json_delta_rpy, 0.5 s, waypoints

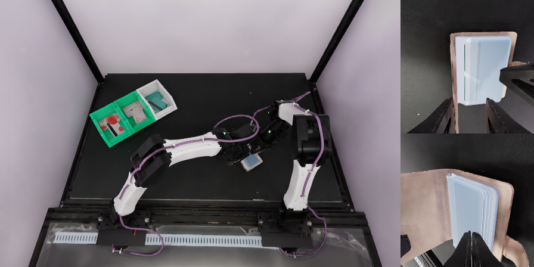R 285 -209 41, -31 52 -79, 40 -69 -61, 0. L 246 -150 70, 22 -37 -90, 46 -78 43, 28. Camera -171 -12 956, 51 3 -86, 2 -100 -2

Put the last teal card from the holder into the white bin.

{"right": {"position": {"x": -0.5, "y": -0.8, "z": -5.8}, "rotation": {"roll": -0.2, "pitch": 0.8, "yaw": 0.0}}, "left": {"position": {"x": -19.4, "y": 32.4, "z": -19.5}, "rotation": {"roll": 0.3, "pitch": 0.2, "yaw": 0.0}, "grip": 0.31}}
